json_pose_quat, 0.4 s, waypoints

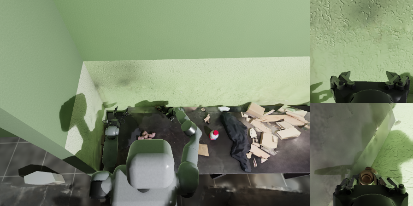R 744 -107 24, 51 54 -67, 46 49 74, 35. L 653 219 219, 95 -13 -28, -14 -99 -1, 89. Camera -87 -47 1479, 53 -1 -85, -2 -100 1
{"right": {"position": [0.744, -0.107, 0.024], "rotation": [0.152, 0.339, 0.848, 0.377], "gripper": 0.035}, "left": {"position": [0.653, 0.219, 0.219], "rotation": [0.038, 0.797, -0.057, 0.600], "gripper": 0.089}}

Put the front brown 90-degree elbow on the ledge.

{"right": {"position": [0.745, -0.103, 0.022], "rotation": [0.147, 0.340, 0.848, 0.380], "gripper": 0.048}}
